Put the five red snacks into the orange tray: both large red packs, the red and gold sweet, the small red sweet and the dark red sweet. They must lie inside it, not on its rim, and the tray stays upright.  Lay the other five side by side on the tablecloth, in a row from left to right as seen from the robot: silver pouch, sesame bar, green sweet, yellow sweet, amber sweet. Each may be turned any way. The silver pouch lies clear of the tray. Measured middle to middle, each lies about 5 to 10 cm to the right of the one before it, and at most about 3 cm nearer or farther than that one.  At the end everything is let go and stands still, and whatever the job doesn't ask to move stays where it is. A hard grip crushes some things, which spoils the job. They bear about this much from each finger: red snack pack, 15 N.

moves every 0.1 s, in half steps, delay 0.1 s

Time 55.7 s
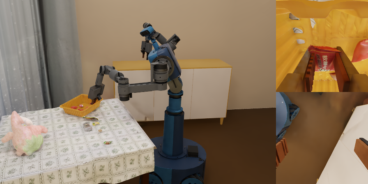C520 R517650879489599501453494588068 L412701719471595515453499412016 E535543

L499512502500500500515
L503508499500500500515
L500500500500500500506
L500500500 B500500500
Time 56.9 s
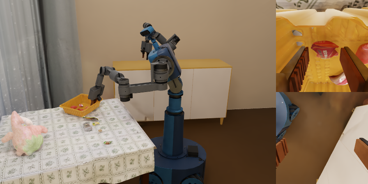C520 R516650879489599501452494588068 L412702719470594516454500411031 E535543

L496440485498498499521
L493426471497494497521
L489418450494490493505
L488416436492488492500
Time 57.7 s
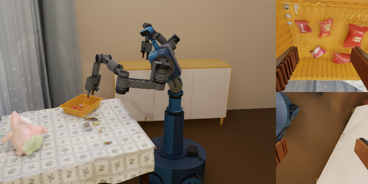C520 R516650879489599501452494588068 L409680707474596510461499408052 E535543

hold
L496512444495490491500
L502534324489468469500
L527548246489452454500
L540538295495458461500
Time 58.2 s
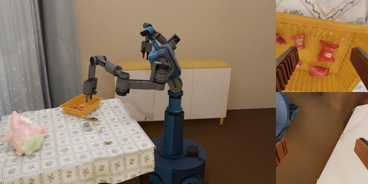C520 R517650879489599501453494588068 L410684685487599503475499403052 E535543

L524516408499480482500
L506504481
hold
hold
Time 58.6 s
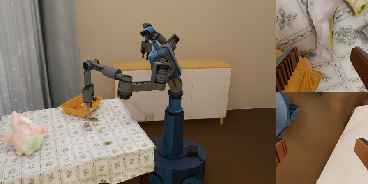C520 R516650879489599500452494588068 L415687665499600500489500401052 E535543

hold
L499542502
L501614503
L506628501
L507568499
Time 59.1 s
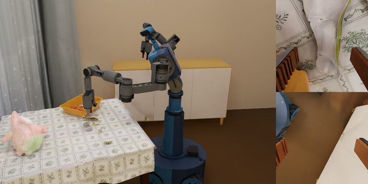C520 R516650879489599500452494588068 L415701665499600500488500401052 E535543

L503516499
hold
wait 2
L500502500500500500494
L500502500500500500494
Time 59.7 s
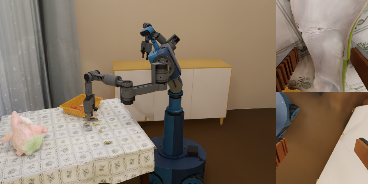C520 R516650879489599500452494588068 L415707665500600500488500401050 E535543

L500502500498500499487
L500502500498500499487
L501502503500500500487
L500500500500500500487
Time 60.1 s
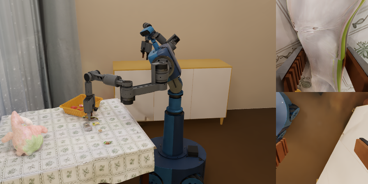C520 R516650879489599500452494588068 L415707665500600500488500401034 E535543

L500500500501500498487
L499502502501500498487
L499502502500500500494
L500502500500502500494
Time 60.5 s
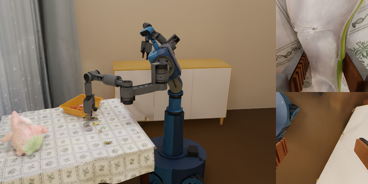C520 R516650879489599500452494588068 L415707665500600500489500401029 E535543

L502482501500502500494
L500462500500500500504
L497438501
L499422502
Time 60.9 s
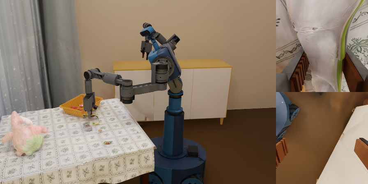C520 R516650879489599500452494588068 L415701665500600500488500401029 E535543

L499418502
L497416501
L497452501
L499488502
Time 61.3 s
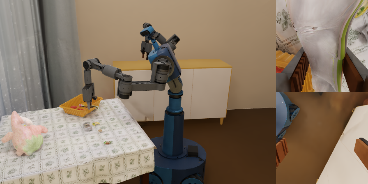C520 R516650879489599500452494588068 L415686665500600500488500401029 E535543

hold
hold
L500504489500496500500
L499510458501486498500
L501520418503474499500
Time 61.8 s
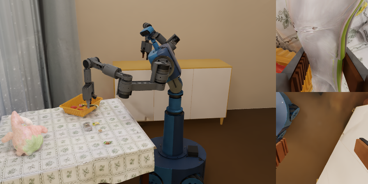C520 R516650879489599500452494588068 L415684663500600500491500400029 E535543

L510528382503462499500
L521534355503454499500
L535538339502448501500
L548540333500446500500
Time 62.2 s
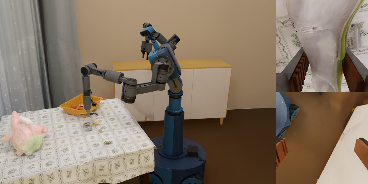C520 R517650879489599501453494588068 L418690638500600502520502402029 E535543

L561538337499446497500
L570534352498450499500
L569528375498458499500
L557520407498468499500
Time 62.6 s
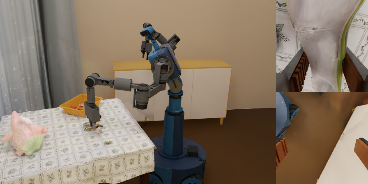C520 R517650879489599501453494588068 L429697609500600501551501414029 E535543

L536512446498482499500
L516506479498494499500
L502502496
hold
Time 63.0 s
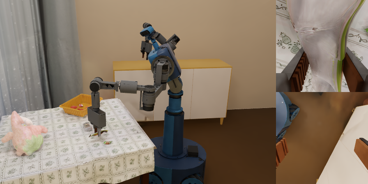C520 R516650879489599500452494588068 L437699596500600500564500423029 E535543

hold
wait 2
L500514500
L502526501
L502530501503498499500
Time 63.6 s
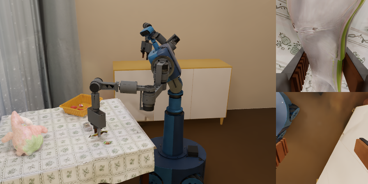C520 R516650879489599500452494588068 L437700596500600500564500423029 E535543

L500530500
L501522498
L502510501500500500516
L500504500500500500516
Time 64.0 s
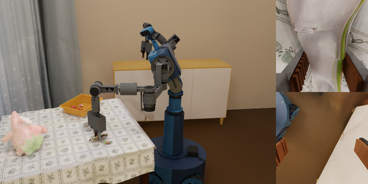C520 R516650879489599500452494588068 L437706595500600501565500424034 E535543

L500502500500500500506
hold
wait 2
L500480500
L500460500
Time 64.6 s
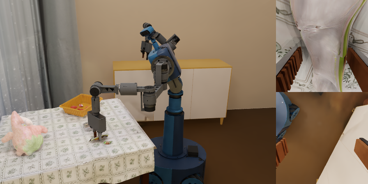C520 R516650879489599500452494588068 L437706595500600501565501424045 E535543

L497438518501502498495
L494424534503504499495
L494452524
L497488507
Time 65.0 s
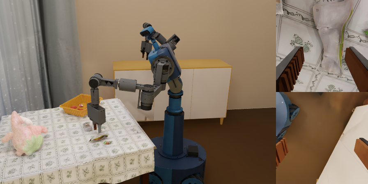C520 R516650879489599500452494588068 L437694599501600502564501423041 E535543

hold
hold
L497504547502508496500
L501514633505522489500
L508516652506526487500
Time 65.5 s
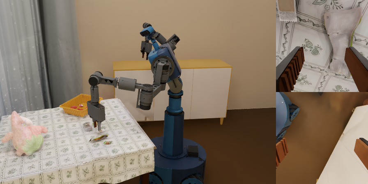C520 R516650879489599500452494588068 L436693608502600503561501420041 E535543

L508510578503514493500
L502504516
hold
hold
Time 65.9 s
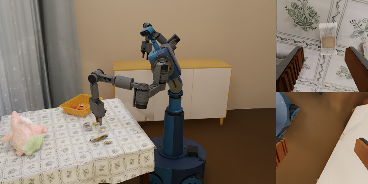C520 R517650879489599501453494588068 L437695623507600505553500415041 E535543

hold
L503526499500498500500
L507572494500492500500
L509580493500490500500
L508542497
L503510499
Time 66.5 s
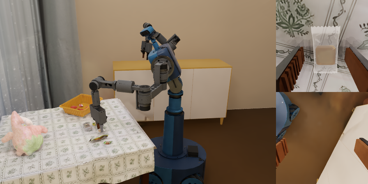C520 R517650879489599501453494588068 L438706622507600505557500418041 E535543

hold
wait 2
L500500500500500500494
L500500500500500500494
L500500500500500500487
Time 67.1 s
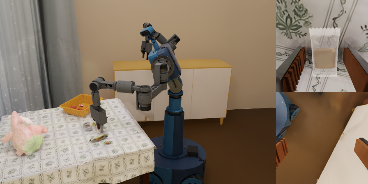C520 R517650879489599501453494588068 L438707622507600505557500418037 E535543

L500500500500500500487
L501502498500500500487
L500502500500500500487
L500500500500500500489
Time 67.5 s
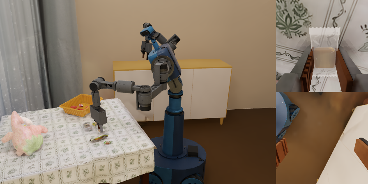C520 R517650879489599501453494588068 L438707622507600505557500418017 E535543

L502500501500500500491
L500500500500500500492
L500500500500500500495
L502502501500500500495
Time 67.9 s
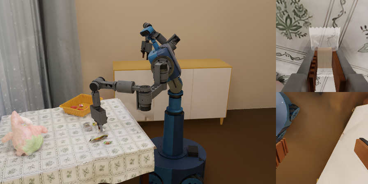C520 R517650879489599501453494588068 L438707622507600505557500418013 E535543

L500482500500500500504
L500460500
L491438516500492500500
L483424530500484500500
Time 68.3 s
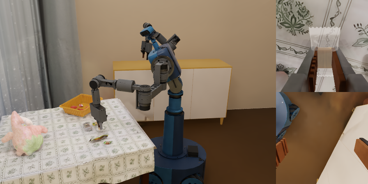C520 R517650879489599501453494588068 L438701623507600505558500419013 E535543

L486452522500490500500
L495486507
hold
hold
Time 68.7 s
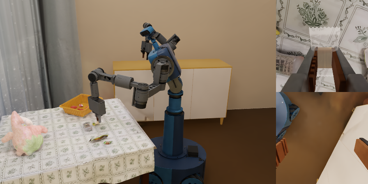C520 R517650879489599501453494588068 L436693626507600505563500422013 E535543

hold
L498502504
L493504512500494500500
L487504525499486502500
L480506537499480502500
L477508549498476499500
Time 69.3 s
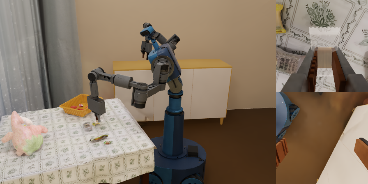C520 R517650879489599501452494588068 L434693629505600505569500428013 E535543

L473510558498472499500
L474512565499470502500
L474512570499468502500
L477512575500466500500
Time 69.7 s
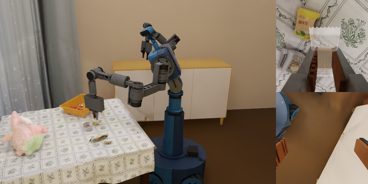C520 R517650879489599501452494588068 L429695642504600506584500446013 E535543

L480514576502468501500
L483514575502470501500
L487512571501472498500
L491512561501476498500
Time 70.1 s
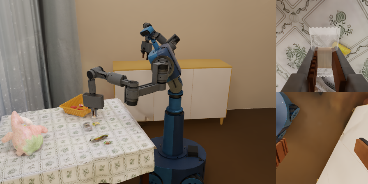C520 R517650879489599501452494588068 L424698658502600507595500468013 E535543

L495510552503480499500
L496508540503484499500
L499504523500492500500
L500502511
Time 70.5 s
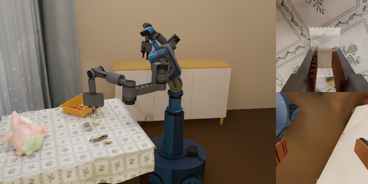C520 R517650879489599501452494588068 L423699667502600508598500482013 E535543

hold
hold
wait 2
L500514500
L500524500
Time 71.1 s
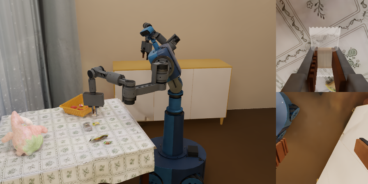C520 R517650879489599501452494588068 L423700668502600508598500482013 E535543

L501528498
L501530498
L500522500
L500510500500498500517
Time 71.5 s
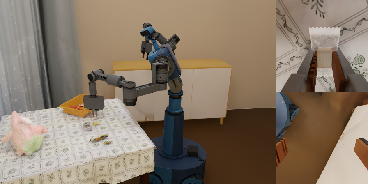C520 R517650879489599500452494588068 L423705668502600508598500483013 E535543

L500504500500498500517
L500502500500500500506
hold
hold
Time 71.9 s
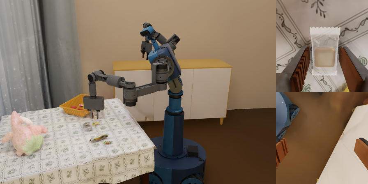C520 R517650879489599501452494588068 L423706668501600508599500483029 E535543

hold
L500480500
L500460500
L491438485500492500527
L483422469497484501527
L488452477497490501507
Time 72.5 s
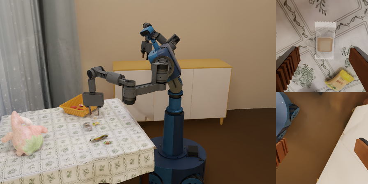C520 R517650879489599500452494588068 L422697666501600508599500487053 E535543

L498488495
hold
hold
L486502468498482499500
L463508393492442499500
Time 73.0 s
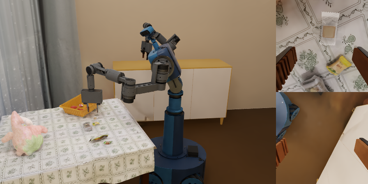C520 R517650879489599501452494588068 L420693663500600507600500493056 E535543

L460514335487416499500
L478512358490432498500
L495506437496470498500
L498502488498494499500
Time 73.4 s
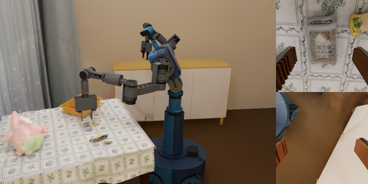C520 R516650879489599500452494588068 L415694636499600500592501538056 E535543

hold
hold
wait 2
L501526498
L499572497
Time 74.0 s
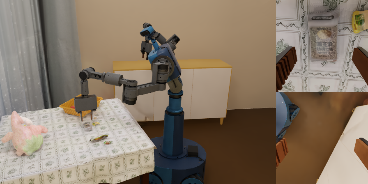C520 R516650879489599500452494588068 L415696636500600500592500539056 E535543

L500580496
L503542497
L501510498
hold
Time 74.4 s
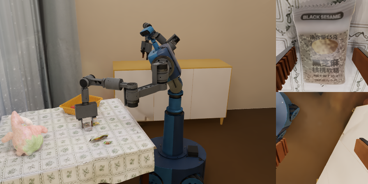C520 R516650879489599500452494588068 L415707635500600500592500539056 E535543

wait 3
L500502500500500500494
L500500500500500500494
L500500500500500500487
L499500502500500500487
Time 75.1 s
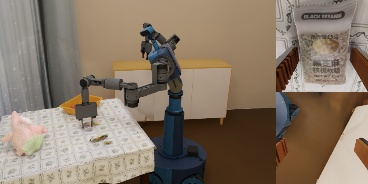C520 R516650879489599500452494588068 L415707635500600500592500539048 E535543

L499500502500500500487
L500502500500500500487
L500502500500500500487
L500500500500500500487
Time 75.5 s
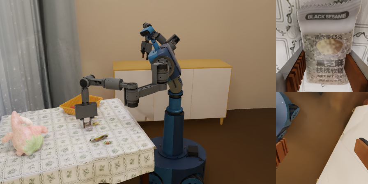C520 R516650879489599500452494588068 L415707635500600500592500539033 E535543

L500500500500500500494
L500500500500500500494
L500480500500500500494
L500460500500500500504
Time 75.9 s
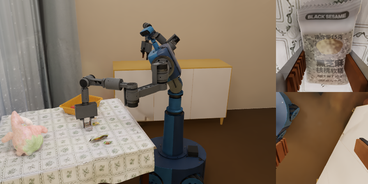C520 R516650879489599500452494588068 L415706635500600500592500539033 E535543

L507438490501484498500
L512424481501468498500
L507452488500480500500
L502486496
